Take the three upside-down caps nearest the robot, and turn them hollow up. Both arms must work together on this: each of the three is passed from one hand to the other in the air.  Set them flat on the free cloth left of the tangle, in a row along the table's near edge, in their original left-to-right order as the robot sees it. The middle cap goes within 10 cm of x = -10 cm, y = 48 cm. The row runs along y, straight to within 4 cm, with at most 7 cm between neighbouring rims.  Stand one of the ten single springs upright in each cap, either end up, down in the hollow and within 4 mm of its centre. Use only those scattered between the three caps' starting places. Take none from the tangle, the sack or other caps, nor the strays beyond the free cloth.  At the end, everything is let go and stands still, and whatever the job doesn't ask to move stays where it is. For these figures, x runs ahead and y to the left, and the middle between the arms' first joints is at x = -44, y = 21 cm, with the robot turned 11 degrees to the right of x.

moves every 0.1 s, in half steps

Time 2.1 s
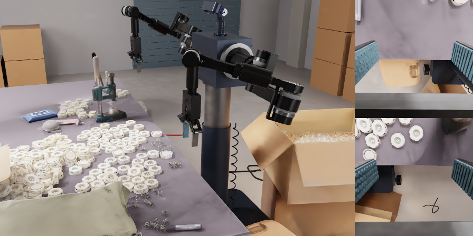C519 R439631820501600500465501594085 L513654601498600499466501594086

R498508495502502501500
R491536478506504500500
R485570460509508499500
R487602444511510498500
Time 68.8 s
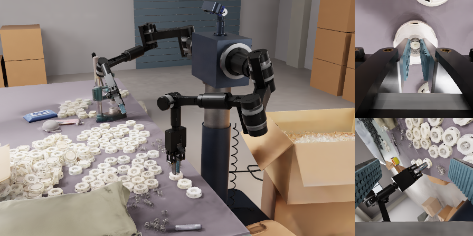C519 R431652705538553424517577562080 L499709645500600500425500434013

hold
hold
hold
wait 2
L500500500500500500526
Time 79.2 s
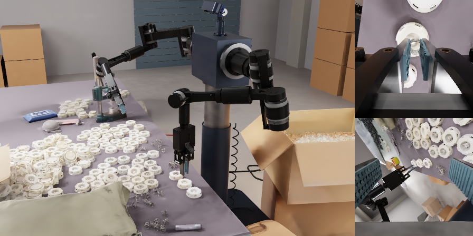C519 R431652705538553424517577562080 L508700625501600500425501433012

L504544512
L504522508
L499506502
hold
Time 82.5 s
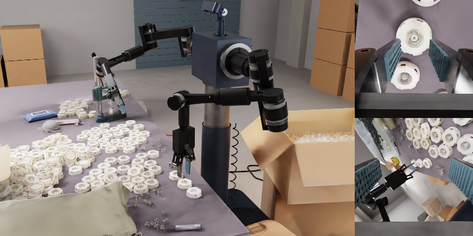C519 R431652705538553424517577562080 L507701628500600500423500436037

L468506529500516500500
L461508543500522500500
L453510553500526500500
L449508564500530500500
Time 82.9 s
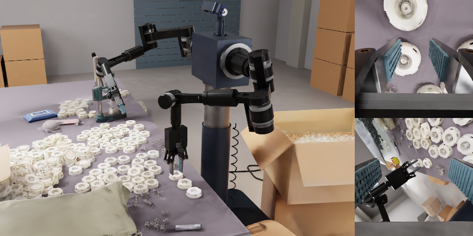C519 R431652705538553424517577562080 L498703637501600500413500450037

L446508576501532498500
L448508589501534498500
L452506602502536501500
L455504611502538501500
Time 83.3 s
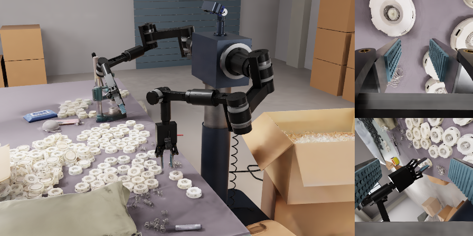C519 R431652705538553424517577562080 L487705656501600500403501475037

L461502618500538500500
L470498623500536500500
L479496627500536500500
L487494627500536500500
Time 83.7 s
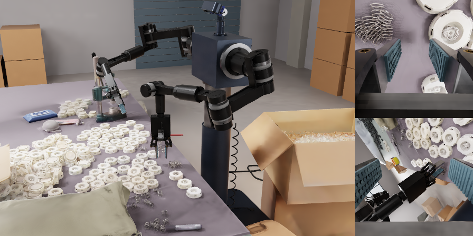C519 R431652705538553424517577562080 L480704681501600500400501502037

L498490621502532501500
L503488612501530503500
L508490601499528502500
L512490590500522500500
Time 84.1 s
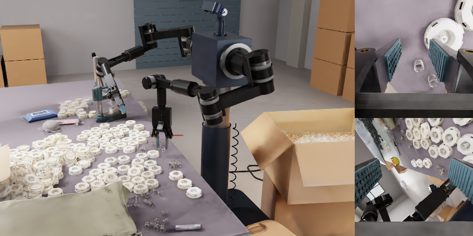C519 R431652705538553424517577562080 L481702704500600500403500524037

L512490571500518500500
L511492551500514500500
L506496530500508500500
L502498511
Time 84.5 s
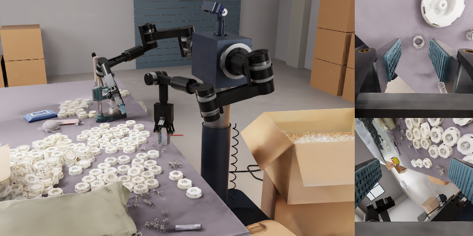C519 R431652705538553424517577562080 L483701713500600500405500532037

hold
hold
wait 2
L497512503
L493524506
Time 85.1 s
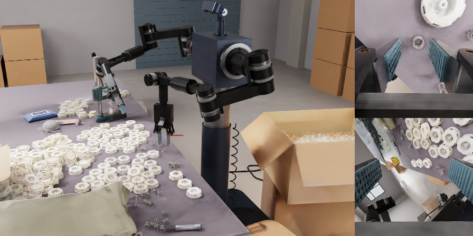C519 R431652705538553424517577562080 L482703713501600500405501532037

L493526506
L493526506
L493526506
L496518505
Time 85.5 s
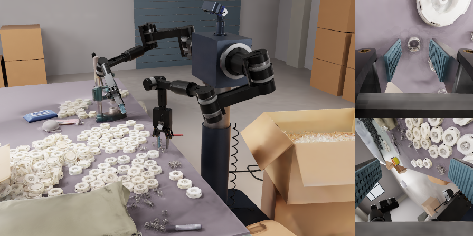C519 R431652705538553424517577562080 L481708714501600500405501532037

L499514504500500500493
L499516502500500500493
L500512500500500500477
L500506500500500500483
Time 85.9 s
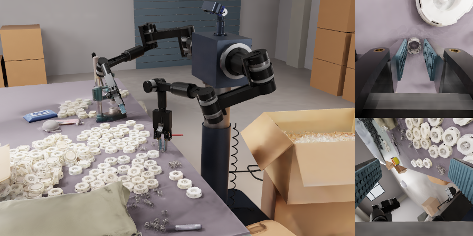C519 R431652705538553424517577562080 L481711715501600500405501532017

L500502500500500500491
hold
hold
hold
L499488502
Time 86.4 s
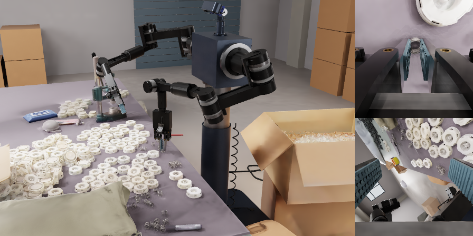C519 R431652705538553424517577562080 L481711715501600500405501532012

L500476500
L500472500
L501472503
L500476500
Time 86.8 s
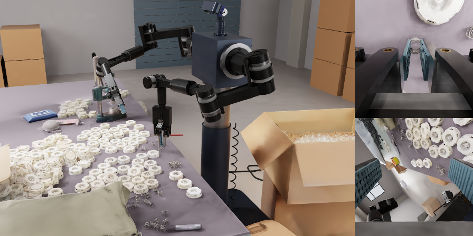C519 R431652705538553424517577562080 L480705715500600500405500532012

L501474498
L500472500
L498472499
L500472500
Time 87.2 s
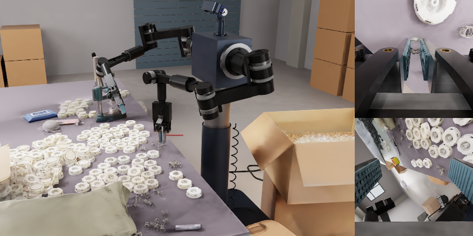C519 R431652705538553424517577562080 L480699715500600500405500532012

L500476500
L500486500
hold
hold
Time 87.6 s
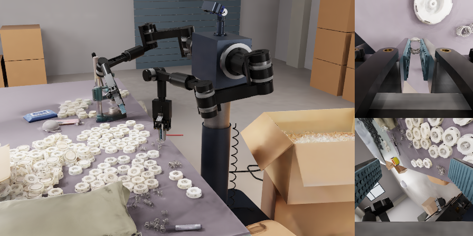C519 R431652705538553424517577562080 L480697715500600500405500532012

hold
L498502495
L496504482500496500500
L490504462500492500500
L484506445500488500500
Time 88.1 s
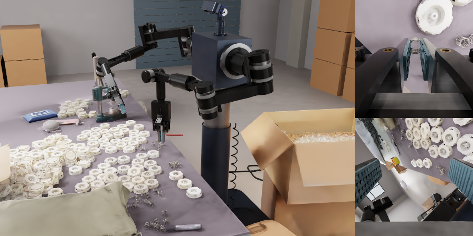C519 R431652705538553424517577562080 L480697711500600500405500530012

L482510427500484500500
L484512411501482498500
L487510397501480498500
L491510386500476500500
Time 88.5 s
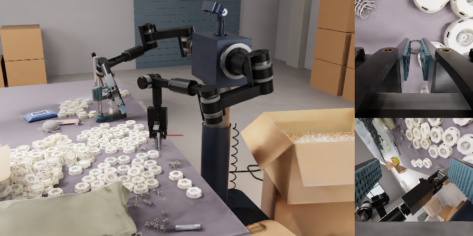C519 R431652705538553424517577562080 L476699692501600500401501517012

L496510377500474500500
L505508372501472498500
L514508364499470497500
L524506366498470499500
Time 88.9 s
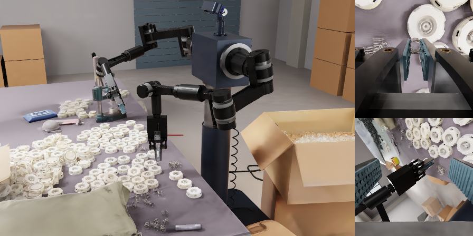C519 R431652705538553424517577562080 L478701665502600500400502496012

L532502367500470500500
L542500375500470500500
L549498379500468500500
L557496387500470500500
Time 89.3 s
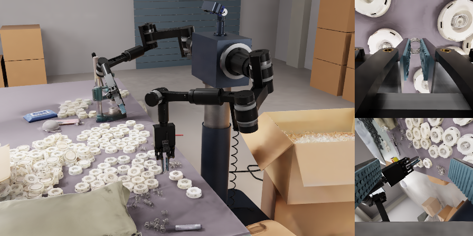C519 R431652705538553424517577562080 L488701636502600501404502471012

L564494396500470500500
L566492409499470502500
L566492420497472501500
L564490432498474499500
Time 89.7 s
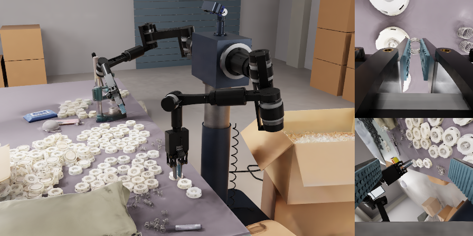C519 R431652705538553424517577562080 L502699618501600500412501452012

L561490444500476500500
L556490452499478502500
L551492461499480502500
L543492471500482500500
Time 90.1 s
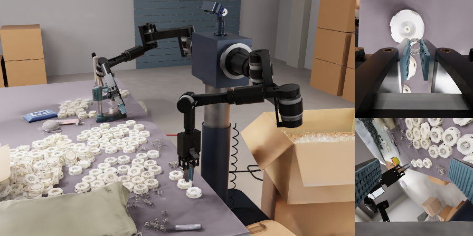C519 R431652705538553424517577562080 L514697608500600500421500439012

L534494478500486500500
L525496486500492500500
L514498492
L505498498
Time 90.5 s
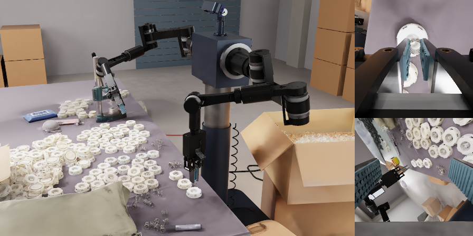C519 R431652705538553424517577562080 L518697606501600500425500434012

hold
hold
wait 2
L499516504
L496546511
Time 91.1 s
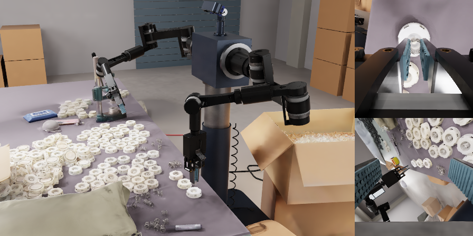C519 R431652705538553424517577562080 L518699607501600500425501434012

L497550514
L502526507
L502506501
L498500499
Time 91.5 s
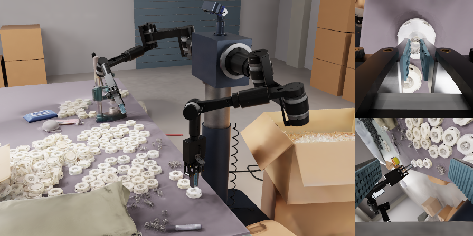C519 R431652705538553424517577562080 L518704608501600500424501435012

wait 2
L501504498
L502510494
L500518496
L500526500
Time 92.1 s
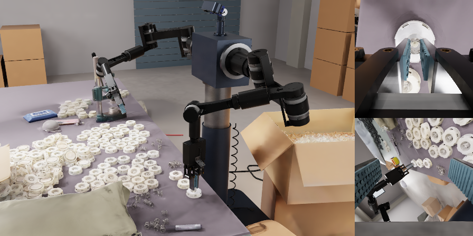C519 R431652705538553424517577562080 L518707608501600500425501434012

L499516502
L500506500
L500506500
L500504500500498500526
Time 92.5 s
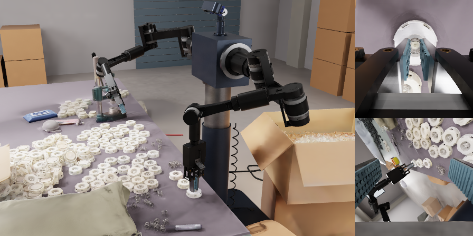C519 R431652705538553424517577562080 L518709608501600500425501434016

L500502500500498500526
L498500499500500500518
hold
hold
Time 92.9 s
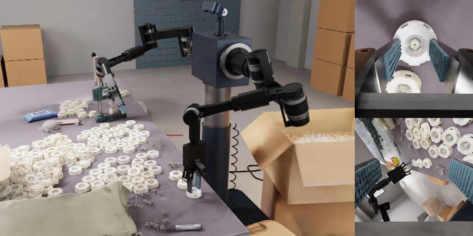C519 R431652705538553424517577562080 L518709608501600500425501434037

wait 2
L500488500
L500476500
L501472498
L500474500
